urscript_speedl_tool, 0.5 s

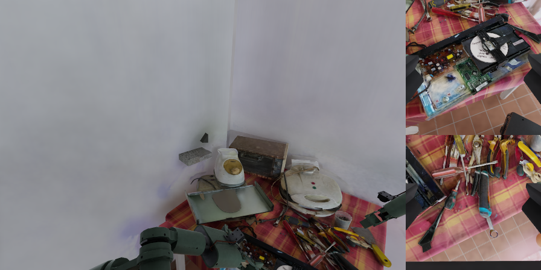R 563 529 465, -13 93 35, 94 0 34, 75. L 135 541 369, 68 64 35, 46 0 -89, 75. Base. Head 0 24. Camera 826, 0 42 91, 100 0 0

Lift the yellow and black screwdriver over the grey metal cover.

speedl(in_tool([0.000, 0.000, 0.000, 0.00, 0.00, 0.00]), a=5) # right
rq_move(0) # right
speedl(in_tool([0.000, 0.000, 0.000, 0.00, 0.00, 0.00]), a=5) # left
rq_move(0) # left
set_base([0.042, 0.024, 0.013])
set_head([0.00, 0.00])
